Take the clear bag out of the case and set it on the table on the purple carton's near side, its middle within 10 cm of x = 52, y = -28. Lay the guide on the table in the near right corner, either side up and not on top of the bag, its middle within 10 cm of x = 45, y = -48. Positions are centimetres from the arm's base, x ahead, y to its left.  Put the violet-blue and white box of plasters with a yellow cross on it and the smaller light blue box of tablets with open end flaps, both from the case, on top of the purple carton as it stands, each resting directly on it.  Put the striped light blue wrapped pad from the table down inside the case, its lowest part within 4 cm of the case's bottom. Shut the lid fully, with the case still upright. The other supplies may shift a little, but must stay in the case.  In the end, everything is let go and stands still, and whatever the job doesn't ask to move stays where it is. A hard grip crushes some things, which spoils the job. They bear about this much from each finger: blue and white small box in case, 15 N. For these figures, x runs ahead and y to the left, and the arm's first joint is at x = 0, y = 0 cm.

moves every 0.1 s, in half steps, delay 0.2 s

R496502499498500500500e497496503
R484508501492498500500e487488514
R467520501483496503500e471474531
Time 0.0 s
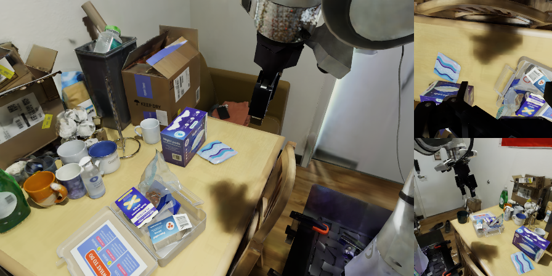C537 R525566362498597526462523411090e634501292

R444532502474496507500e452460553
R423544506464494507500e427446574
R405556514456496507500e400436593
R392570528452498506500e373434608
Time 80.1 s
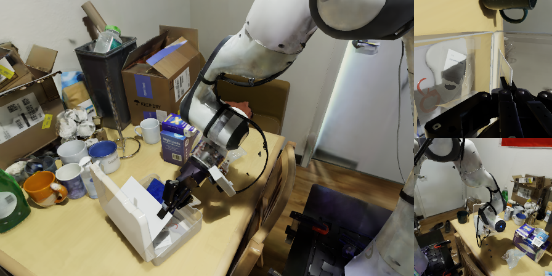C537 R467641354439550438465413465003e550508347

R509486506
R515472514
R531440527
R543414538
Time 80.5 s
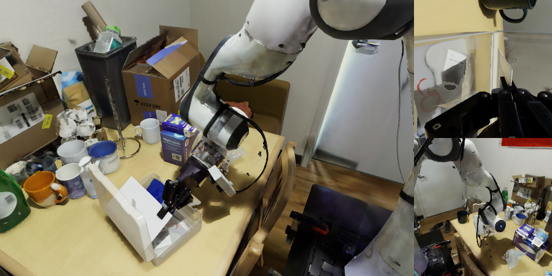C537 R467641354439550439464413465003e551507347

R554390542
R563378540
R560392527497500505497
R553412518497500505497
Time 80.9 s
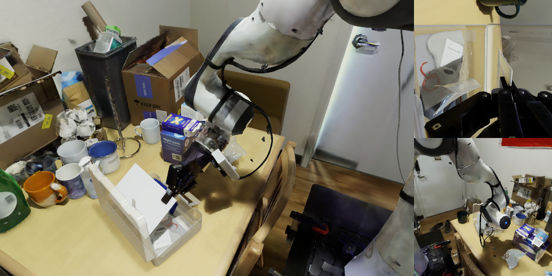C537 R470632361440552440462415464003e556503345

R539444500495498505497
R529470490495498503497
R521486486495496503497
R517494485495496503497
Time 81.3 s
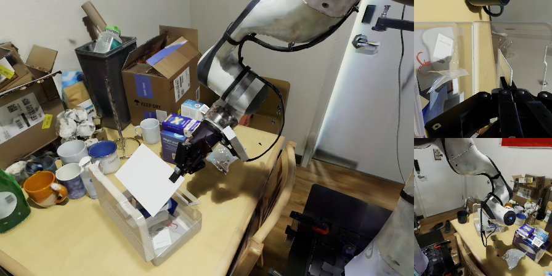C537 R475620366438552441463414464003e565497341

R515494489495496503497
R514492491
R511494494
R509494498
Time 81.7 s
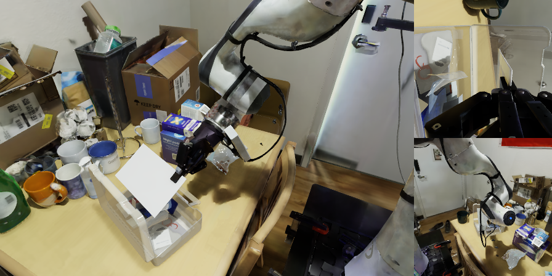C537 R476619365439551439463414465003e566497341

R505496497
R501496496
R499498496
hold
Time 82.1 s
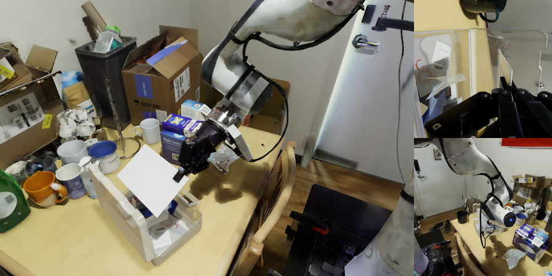C537 R478619365439550438464413466003e566497342

hold
hold
R499502504
hold
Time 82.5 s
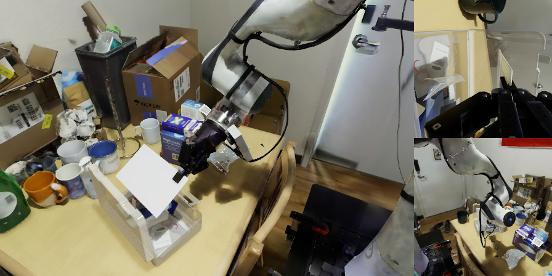C537 R477618364439549438465413465003e567496341

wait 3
R508498510
R519494518502500498497
R543486540505498497497
R561476558507498495497
R587462580508496493497
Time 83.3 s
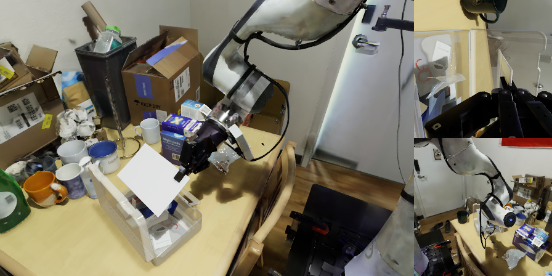C537 R479618365439550438465414464003e568496341

R604450596506496493497
R614442606506496491497
R619440613506496489497
R618444615506496489497
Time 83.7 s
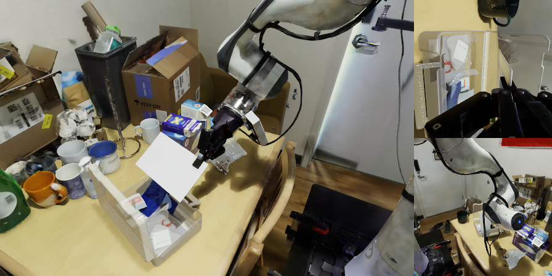C537 R492615377442555440464417458003e573494342

R616448617505494487497
R613460620505494487497
R614470625505494487497
R613488631505494487497
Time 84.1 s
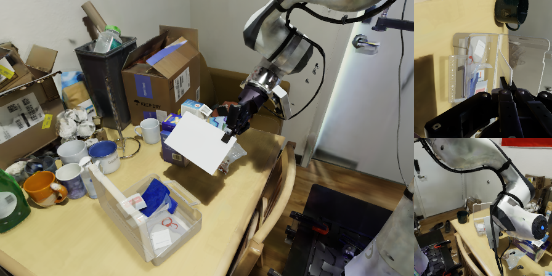C537 R512607393446561442462420453003e579493343

R612504637505492487497
R611522640505490487497
R608536644504488489497
R606548645504488489497
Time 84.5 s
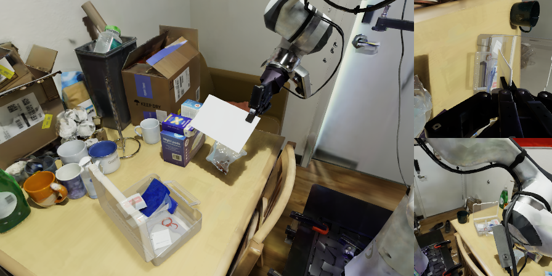C537 R530603411449566444459425449003e581495348

R605558647504488489497
R605562647503488488497
R605564647503486488497
R600576644503486488497
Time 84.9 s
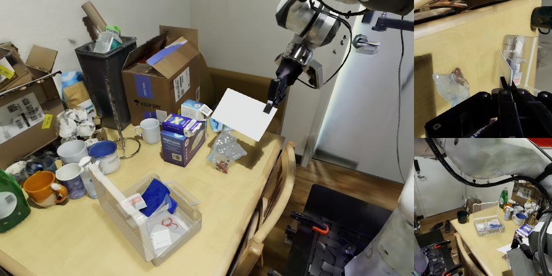C537 R545606428452569446457428445003e578502360

R595588639503486488497
R569622607500488490497
R540648578500488492497
R510652547497490495497
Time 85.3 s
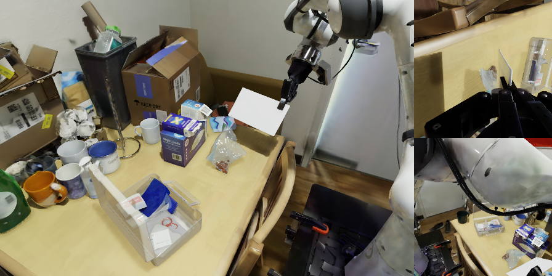C537 R564617449456573448455432442003e578517377

R489646532498492498497
R482616527
R482588525
R482562525
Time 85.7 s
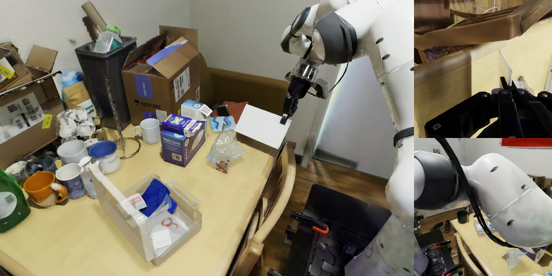C537 R569637453460573445455432442003e579531387

R484548525
R485534523
R485524521
R489524524503500503524
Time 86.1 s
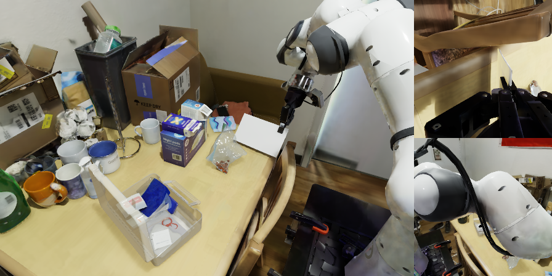C537 R569646454461574445456432441003e578537389

R490526528503500503524
R493534531502500500522
R495542532502498500513
R495550532502498500505
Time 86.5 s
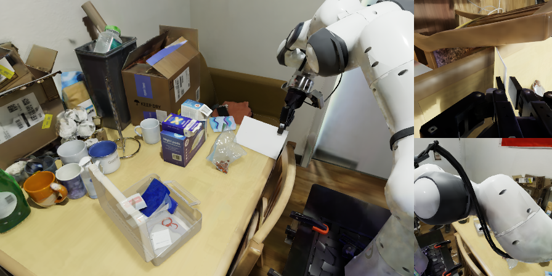C537 R570647455461574445456433441018e578538390

R495554532
R493558531
R492560529
R493558531
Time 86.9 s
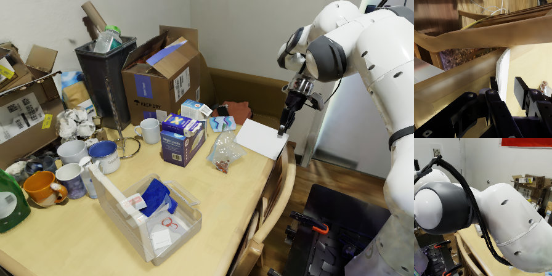C537 R572651457461574445455433441027e580543392

R494556536
R501544545
R507534553
R509524553
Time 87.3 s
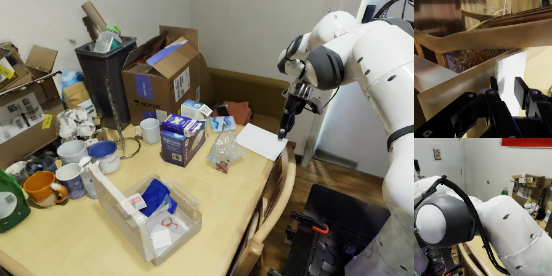C537 R573657460461574445455433441027e582549394

R508516551
R498516536
R487516524
R479516514
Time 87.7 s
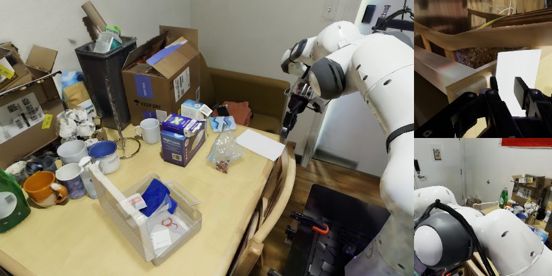C537 R578659466461575447456434439027e587556396

R474516509
R472514504
R475512503
R479510504
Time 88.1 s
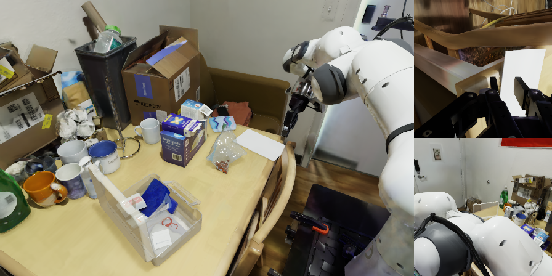C537 R579660468461575447457434439027e589560397

R485506505
R492500507
R497496505
R502496502
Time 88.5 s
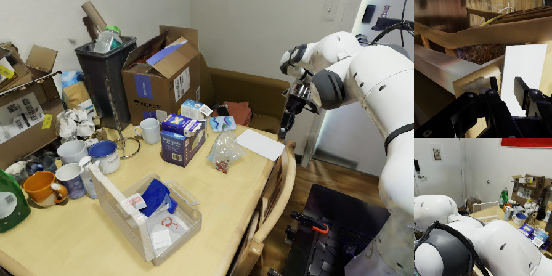C537 R576661468461574445456433440027e589563397

R502496500
R504498499
R505498497
R505498497
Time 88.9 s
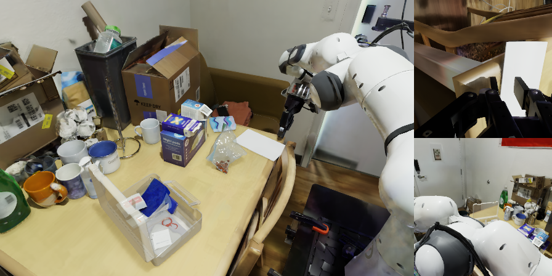C537 R575661469461574446456433440027e589564397

R502500498
R500500498
hold
hold
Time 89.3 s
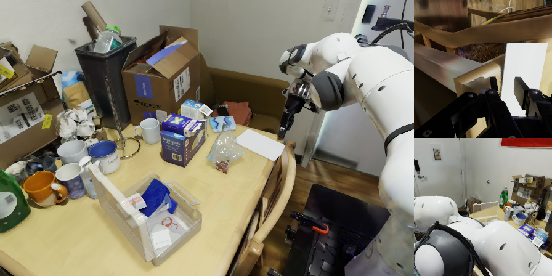C537 R576661469461574446456433440027e589563397

R498488498498504500500
R498476498497508497500
R496448499493518492500
R494422501492528490500
R485398505485544483515
R476384507478558477515
R461400512469576471513
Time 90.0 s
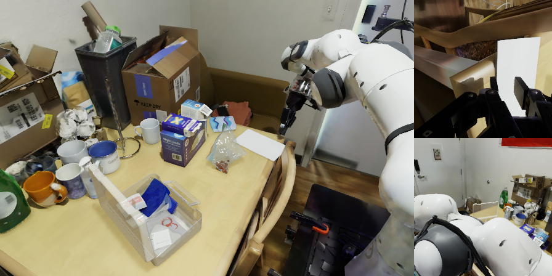C537 R576656470459574447449433446028e589560397

R451422518462590465500
R444446521459600464500
R442462524457604462500
R443468529457606460500
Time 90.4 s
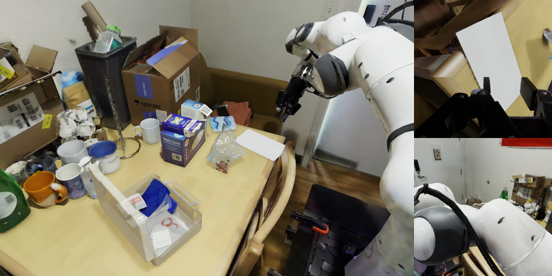C537 R571641474451574453425437480042e587551396

R442468531456606458500
R442466531455606460500
R444466531455606460500
R448474534450606465500
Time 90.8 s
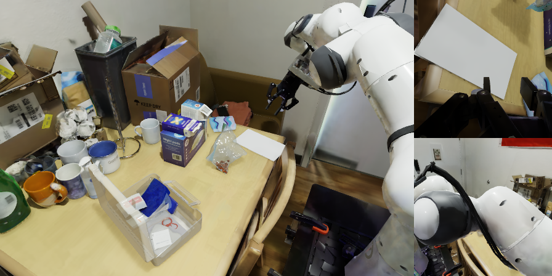C537 R562636480444575465418455534042e583546394

R452482535445608470500
R459498538439606481500
R466512544435604488500
R471524549431602495500
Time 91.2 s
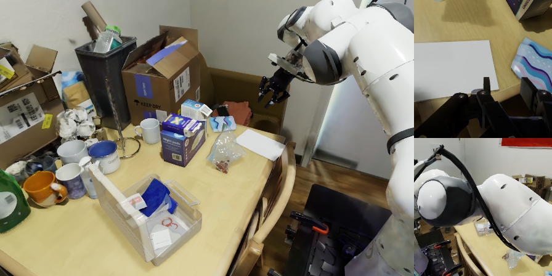C537 R553632486442577475443483580042e577542391

R473534558428600501500
R470540565430598503500
R469540569429598505500
R466538571429598507500
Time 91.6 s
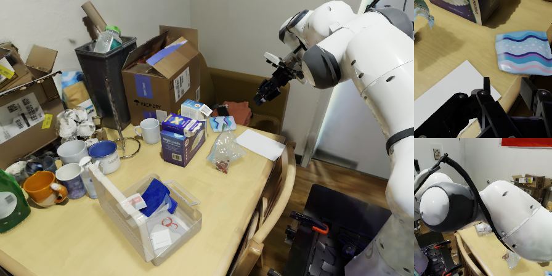C537 R548633492432571482491516598042e578545393

R464536570429598507500
R463534570429596507500
R463534568428596509500
R467544558427590523500
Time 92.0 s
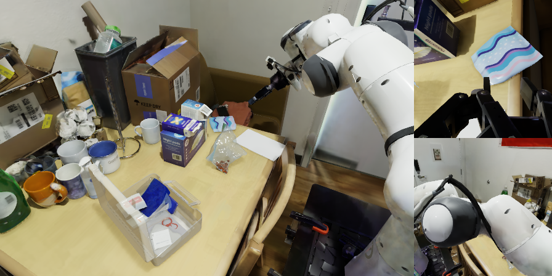C537 R544638501423564494536550579042e580552395

R469556549427584537500
R478570534434570551500
R489578524442560561500
R496572520453548557500
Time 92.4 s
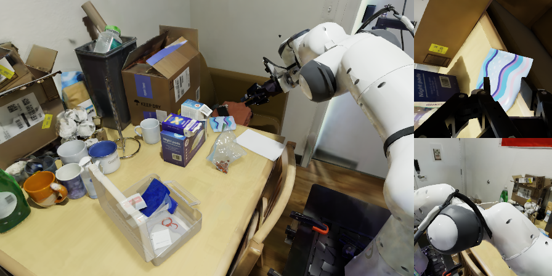C537 R538644509417555508554577534042e580556395

R498560520462540553500
R496540520473530541500
R490524516479520530500
R489508512488512518500
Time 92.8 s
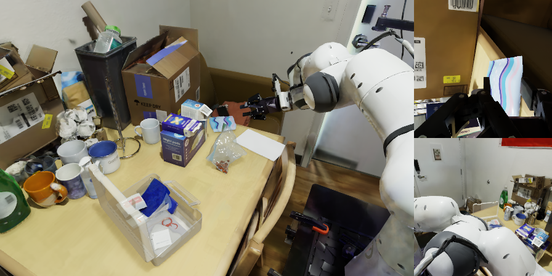C537 R538655510408533520534594502042e585566397

R490500510494506511500
R492496509497502505500
R494498507
R497502505
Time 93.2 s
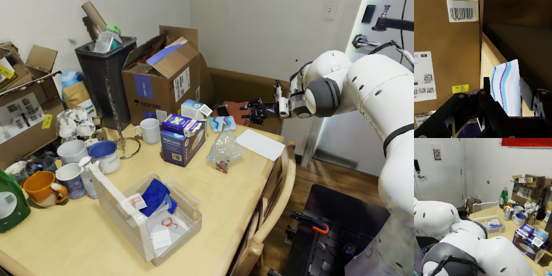C537 R537657511407525525525597494042e587570398

R497504503
R500506502
R500506500
R500506500
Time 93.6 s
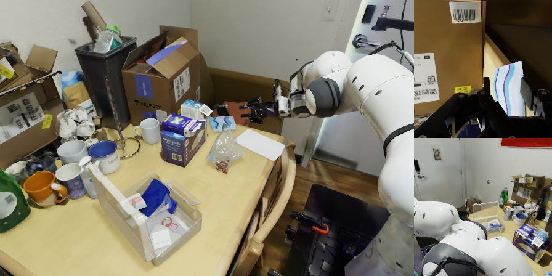C537 R537656512406525525524597494042e588571398

hold
hold
hold
hold
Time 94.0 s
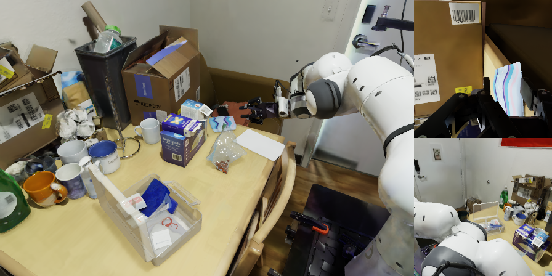C537 R537657512406523525523597494042e588572398

hold
hold
hold
hold
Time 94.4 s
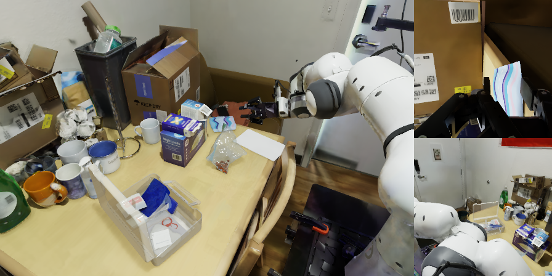C537 R537657512406524525523597494042e588572398

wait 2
R496512501
R489526502
R479540504
R470552506
R457542511
R448530515
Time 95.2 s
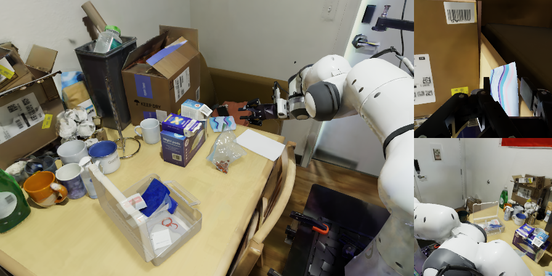C537 R535660512406525525524597493042e588575397

R440516520
R436508521
R439504520
R443504516
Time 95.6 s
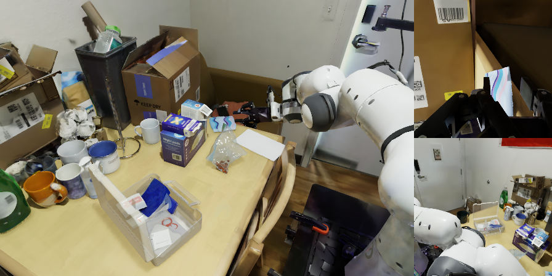C537 R529664513406525525524597493042e587582396

R461506512
R476506507
R487506503502500502460
R492506500502500502460
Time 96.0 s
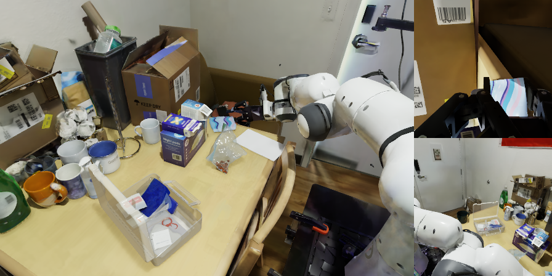C537 R522664516407525525524597493042e585588395

R496504499502500502461
R496502499500500502470
R498502502500500502479
R498504500500500500486
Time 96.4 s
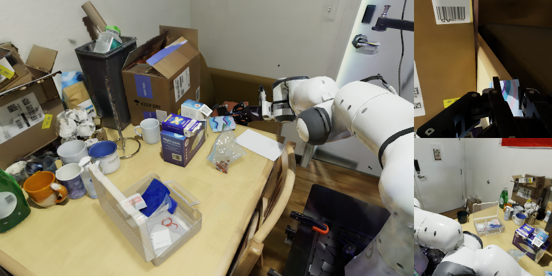C537 R521664516406525525524597493018e585590394

R501514494500500498488
R504518493500500498489
R504516493501498496489e500502500
R504516493
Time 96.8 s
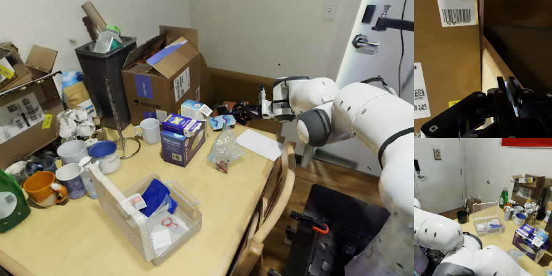C537 R520662517406523526522597493011e585591394

R504516493
R504516493
R504516493
R504516493
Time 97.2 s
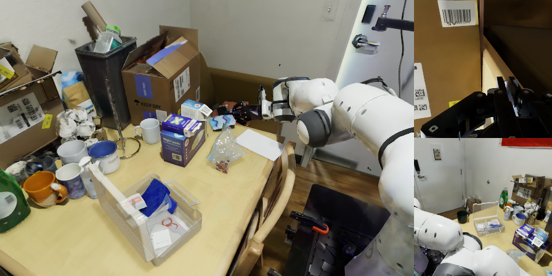C537 R520663517406523526521597493011e585592394

R504516493
R504516493
R504516493
R504516493
R504516493
R504516493
R504516493
R504516493
R504516493
R504516493
R504516493
R504516493
R504504491
R506490491
R511468488
R516446485
R524418474
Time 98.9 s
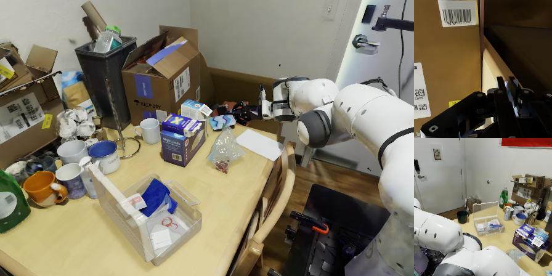C537 R521662517406523526522597493012e585591394

R530392466
R537366451
R542350437
R540352429
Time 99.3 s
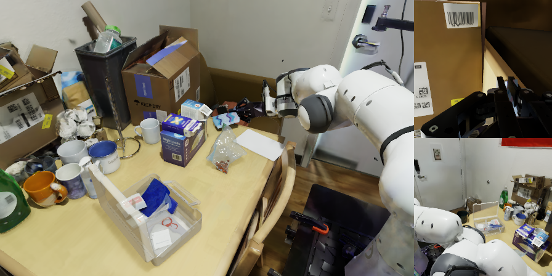C537 R526658517407526526525597494011e585579396

R535360424499498506490
R520382427499498506490
R509402430499498506490
R494428441499496506490
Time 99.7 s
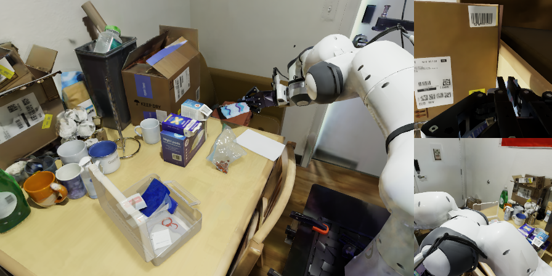C537 R535643513407527526526596494011e585559397

R484444452501496506490
R478454460501496506490
R475458466501496506490
R476458470503496507490
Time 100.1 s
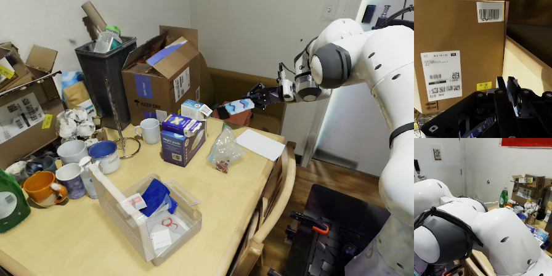C537 R538637509407527526526596492011e586550395

R477454475503496507490
R482458480503498505490
R489468485
R496482489
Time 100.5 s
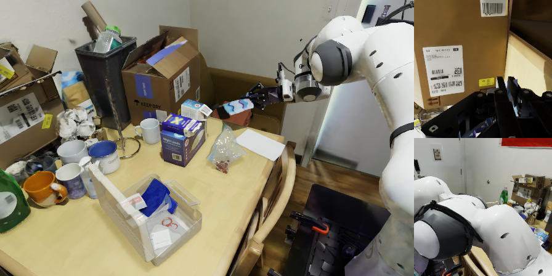C537 R536636507407526525525597493011e585548395

R502496492
R503506497
R504508501
R501506504
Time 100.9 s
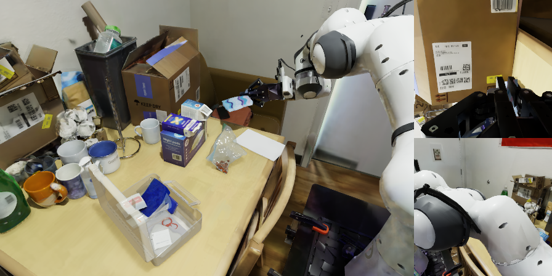C537 R535631505406525525524597494011e584543393

R502502509
R502502509
R502502509
R502502509
R500502508
R498502508
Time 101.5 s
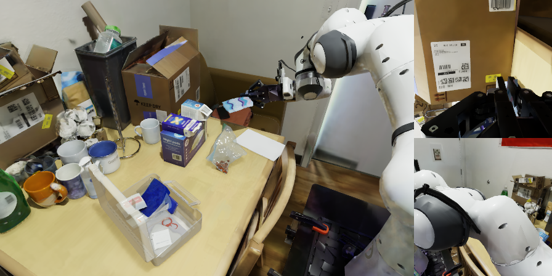C537 R535632504406525525524597493011e585543393

R498502508
R499504506
R499506506
R499508504
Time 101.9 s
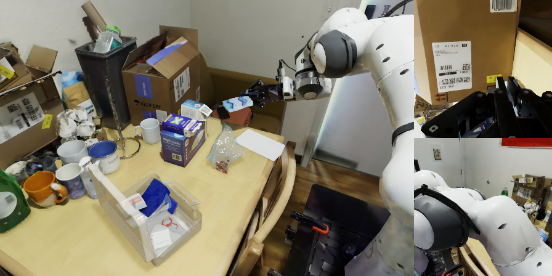C537 R535631505406524525523597494011e585543393

R500506502
R500504502
hold
hold
